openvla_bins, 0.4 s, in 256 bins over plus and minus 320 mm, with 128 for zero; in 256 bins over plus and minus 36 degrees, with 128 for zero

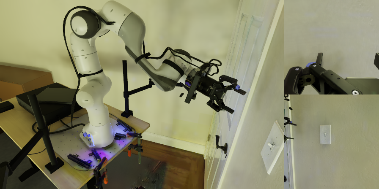R 364 35 629, 69 51 -52, -14 79 59, 83. Camera 734, 0 -89 -46

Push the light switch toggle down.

121 138 112 132 139 136 254
